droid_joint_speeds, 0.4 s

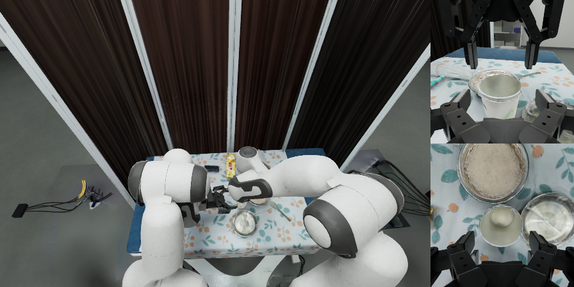R joints 12 6 16 -140 -3 146 61, 429 -22 129, 0 0 -100, -97 -24 0, 72. L joints -11 26 9 -146 -104 101 125, 417 20 96, 22 -95 -21, -97 -23 0, 85. Camera -96 75 1107, 66 4 -75, 2 -100 -3

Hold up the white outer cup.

[0.00, 0.08, -0.02, 0.00, -0.04, 0.07, 0.03, 0.65, -0.08, 0.28, -0.13, 0.21, -0.21, 0.04, 0.08, 0.00]
